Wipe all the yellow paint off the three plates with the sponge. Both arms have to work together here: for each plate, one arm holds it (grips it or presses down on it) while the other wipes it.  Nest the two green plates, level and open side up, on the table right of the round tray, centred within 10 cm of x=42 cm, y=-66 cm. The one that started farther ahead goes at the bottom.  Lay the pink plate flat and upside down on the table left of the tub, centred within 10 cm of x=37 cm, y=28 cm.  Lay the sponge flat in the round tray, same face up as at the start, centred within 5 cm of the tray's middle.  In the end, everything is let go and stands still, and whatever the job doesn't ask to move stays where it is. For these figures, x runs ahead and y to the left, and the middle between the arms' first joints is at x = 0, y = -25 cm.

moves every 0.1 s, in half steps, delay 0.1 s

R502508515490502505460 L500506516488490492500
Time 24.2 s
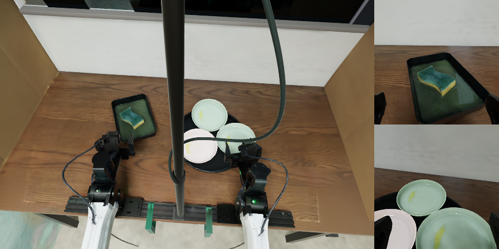C556 R556682354489508599599492512096 L436685362502514599600502498095

R502518531482502508460 L499512531476482485500
R505530552468504515460 L494516550460466473500
R507526562465508522472 L483496565456450465500
R508514573464510527484 L480486575456440459500
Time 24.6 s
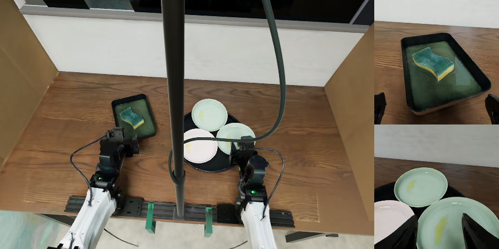C556 R557690360489523597599497512038 L439693367498536593600496503095

R510506577466512526500 L479486579457436458500
R508502582468512528500 L483488581459434456500
R509502584469512526500 L490486584462436456500
R507502586469512526500 L495486591464436456500
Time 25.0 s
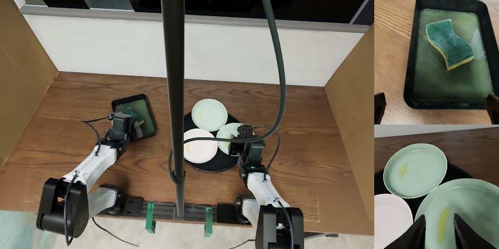C556 R558698371489548587599512506028 L437698377482571568593489535095

R506508585466510526500 L495492591463436454500
R509508584468512528500 L499498592463438454500
R508506589468510528500 L504502593461440453500
R505508589468510528500 L508504594460440455500
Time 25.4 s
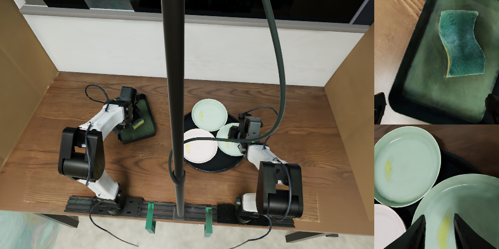C556 R559705382487567573597523496028 L436701389480592535575492566095

R503508590469510529500 L509508596459440453500
R503504579475510526500 L510508586466448460500
R502500571479508524500 L510506577475454465500
R500490548491506516500 L509500550488468477500
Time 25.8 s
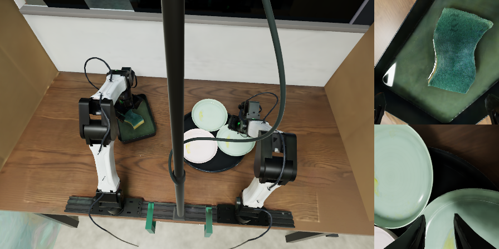C556 R560711394482581556593532484028 L437704401493600501552503585095

R500482534501504511500 L507496535500480484500
R499478520503502508500 L502492515504490493500
R500480518505502507500 L499490513504492495500
R501482517506502505500 L495494512503494497500
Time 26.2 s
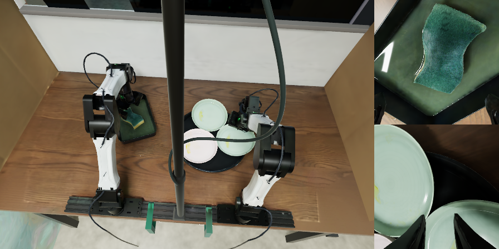C556 R560711397479582553592535482028 L438704404500600497544503590095

R501484517505502504500 L494494510504494498500
R501486514 L493498508
R501488511 L495500503
R500496503
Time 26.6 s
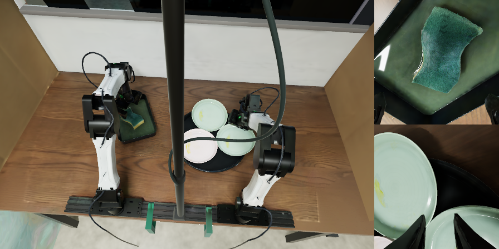C556 R560710399479581555591537482028 L438704405501600498542501591095

hold
hold
hold
R496512510 L495516509500502500484
R491524519 L490532518500504500484
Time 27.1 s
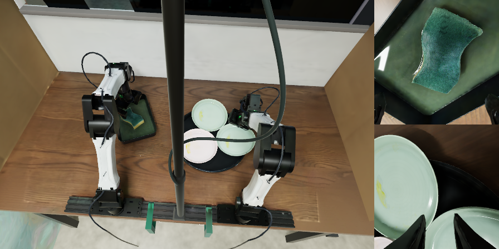C556 R560709399478581555591537482028 L438704405501600498542501591091

R484542534 L486560519500506500493
R480554541503500500500 L486580519500506500500
R479552540 L492588503497508500500
R478548531 L498596485492508501500
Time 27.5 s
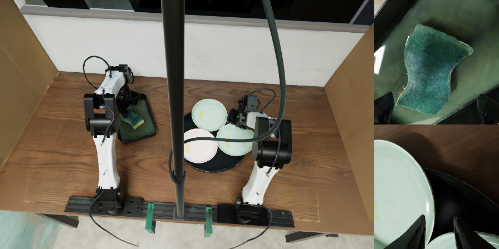C556 R560717405478580556590538481028 L435712411501600502541498591080

R484528521 L500574479490506499500
R489516512 L501548480492506501500
R493510502 L500526484494506500500
R494508500 L502516486494506500500
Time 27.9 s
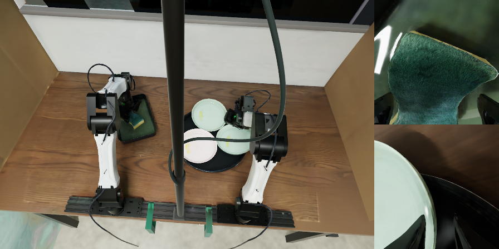C556 R558721408477579556590539482028 L435722411501600500542500591080

R494508500 L500516484494506500500
R494508500 L500516484494506500500
R494508500 L500514484494506500500
R496508499 L500514484494506500500
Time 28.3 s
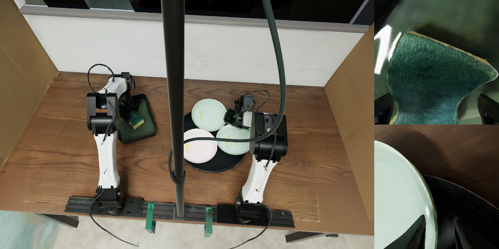C556 R557721408477579556590539482028 L435722410501600500542500591080

R500506497 L501512487
R500504497 L501508493
R501504496498500499472 L500504497500502500460
R500504497498500499472 L500502500500500500460
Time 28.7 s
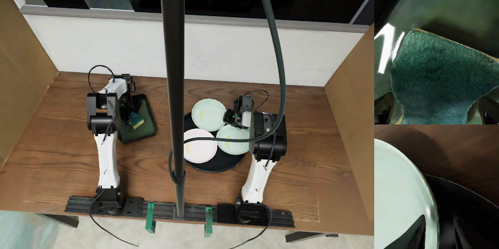C556 R557721408478580556591538482018 L435723409501600498544502590069

R500502497498500499493 L501500498500500500460
R501502496 L500500500500500500460
L500500500500500500460
L500500500500500500460
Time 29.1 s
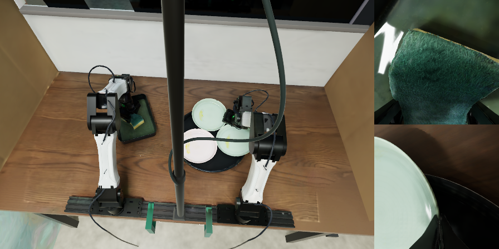C556 R557721408478580556591538482003 L435724409501600498544501590055

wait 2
L500498500
L500496500
R501500498 L500474500
R501500498503500500498 L500452500
R501496498510500498498 L500410506
R501492498515500498498 L501374517510500501490
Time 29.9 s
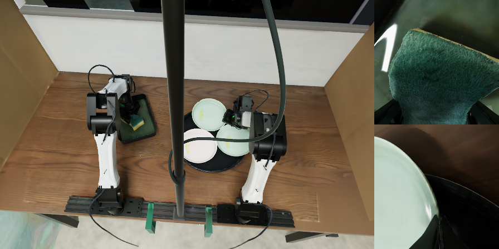C556 R557721409478579557591538482003 L435722406501600493544506589055

R501488496520500496498 L528358529520508501490
R503486497522500493498 L553356528524514503490
R504486495519500493498 L598368522531528504490
R504488495517500493498 L637376519537538503490
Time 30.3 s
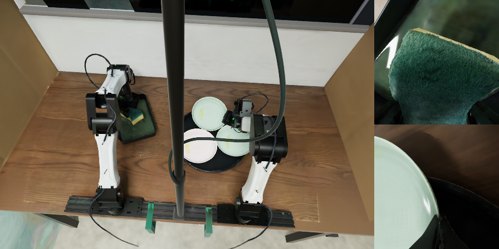C556 R557720409479572565591540486003 L439708407501600493547506588055

R504492495511500494498 L658396510539546504490
R503494497508500494498 L661412507539550504490
R504496498505500494498 L655430505540552506490
R504496498502500494498 L652442500539554507490
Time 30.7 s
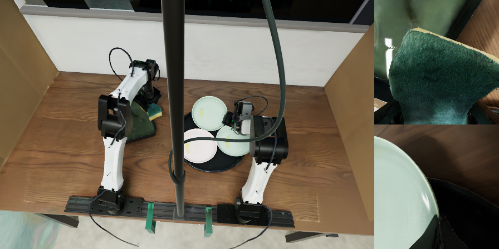C556 R557719409479569569591540488003 L465699408500600507568495573055

R504496498502500494498 L651450494537554509490
R504496498502500494498 L650454493536554507490
R504496498502500494498 L651454494536556507490
R504498498 L651456497536556507490
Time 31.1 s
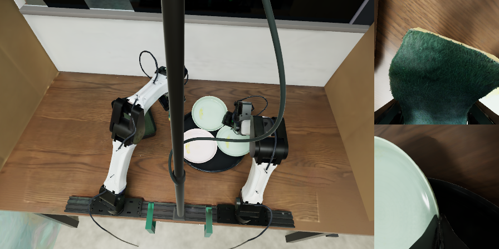C556 R557719409480569570591539488003 L492697407503597523587486547055

R504498498 L649468505536550507490
R504500498 L642486507530546508490
R504500498 L617512506522530508490
L598526509517516504490
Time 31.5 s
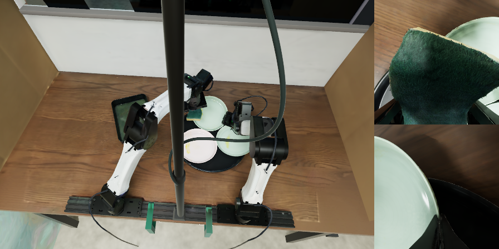C556 R557718408480569570591539488003 L517697405509593534597484519055

L576524510513506501490
L563516510511500499490
L542494510511498496490
L527478508511496496490
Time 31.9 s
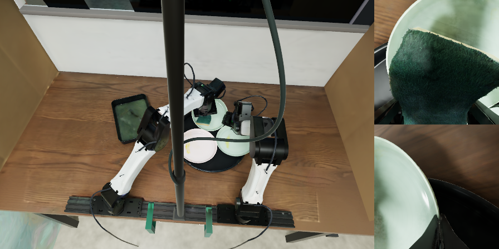C556 R557718408480568570592538489003 L528706405508593535598487512055

L518468507511496494490
L515468507511496494490
L514470505510496495490
L511472502508496497490
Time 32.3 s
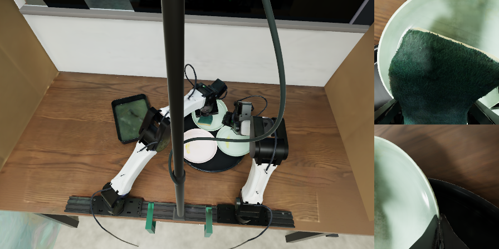C556 R557718408480568570592538489003 L529706406509593537598486512055

L511472502507498495490
L509476502505500497490
L506480502
L503482503
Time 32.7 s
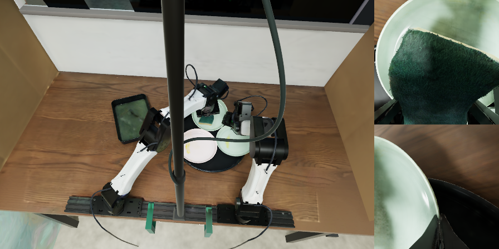C556 R557718408480568570592538489003 L530705406509592539598485513055

L502488501
L500492500
L500496500
L498498499
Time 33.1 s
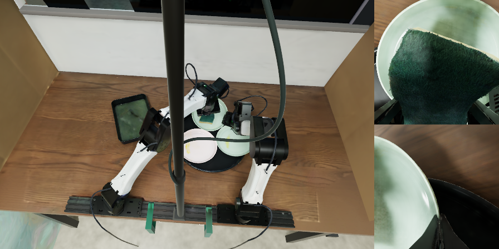C556 R557718408480568570592538489003 L531703407509591540598484513055

hold
L501514508503500497490
L504530520502500494490
L502550525502500494490
L498564527501500496490
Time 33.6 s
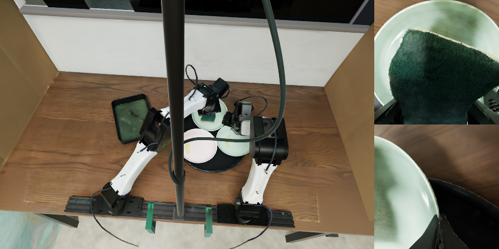C556 R557718408480568570592538489003 L533704409513589543597480512055

L492574522
L484576518492500503490
L480570523491510511490
L476570527493520518490
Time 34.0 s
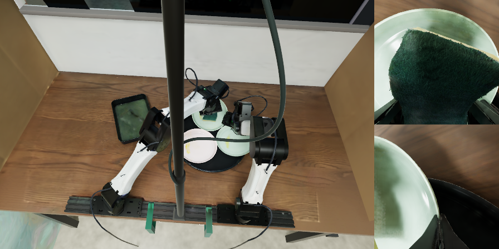C556 R557718408480568570592538489003 L535707412516587547597476511055

L472552529497532521490
L471532528500542524490
L473534498498516509490
L477546469492486493490
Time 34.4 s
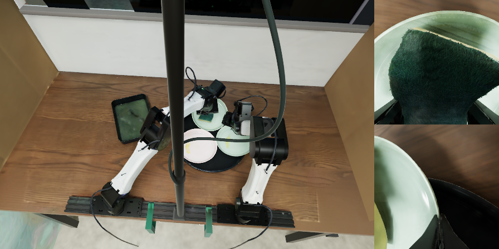C556 R557718408480569570592538489003 L532712415514588545599484499055

L494550447484456478490
L509554441477434469490
L531538471481448476490
L542522497488466484490
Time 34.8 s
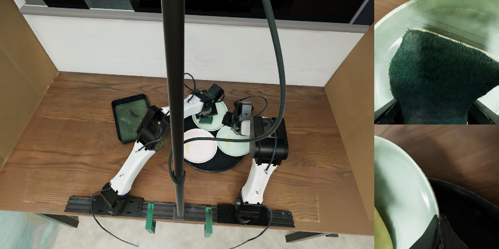C556 R557718408480569570592538489003 L531714411514588545595476518055

L529512536496504502490
L510510559503534518490
L481518550505558531490
L453524544508568536490
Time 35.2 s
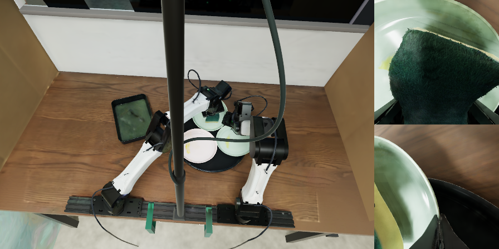C556 R557718408480569570592538489003 L538710414514588545596476517055

L444538507500542524490
L445544468494514510490
L458546450488474492490
L477552441482446479490
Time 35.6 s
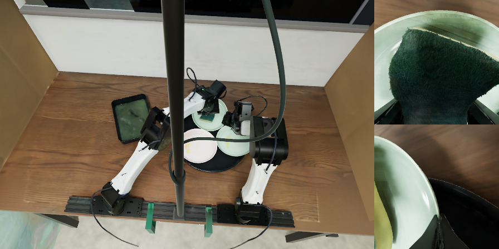C556 R557718408480569570592538489003 L533712415516588545598483499055

L506542460483440474490
L531532477484444476490
L536522502489470488490
L530516529496492499490
